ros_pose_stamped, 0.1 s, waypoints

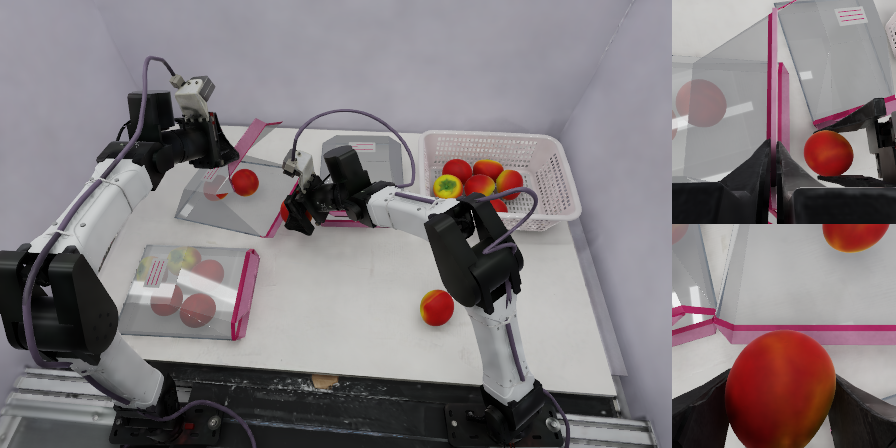R 420 90 96, 27 84 -46, 94 -33 -5, 64. L 465 202 242, 74 -45 -50, -34 -89 31, 3. Camera -129 -27 838, 57 3 -82, 1 -100 -3
right_pose: {position: {x: 0.4196, y: 0.0902, z: 0.0960}, orientation: {x: -0.706, y: -0.484, z: -0.409, w: 0.318}}
right_gripper: {position: 0.0636}
left_pose: {position: {x: 0.4653, y: 0.2023, z: 0.2421}, orientation: {x: 0.862, y: -0.079, z: 0.449, w: 0.222}}
left_gripper: {position: 0.0033}

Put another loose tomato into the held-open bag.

right_pose: {position: {x: 0.4460, y: 0.1310, z: 0.0968}, orientation: {x: -0.692, y: -0.468, z: -0.452, w: 0.311}}
right_gripper: {position: 0.0346}
left_pose: {position: {x: 0.4654, y: 0.2029, z: 0.2415}, orientation: {x: 0.863, y: -0.078, z: 0.450, w: 0.219}}
left_gripper: {position: 0.0000}
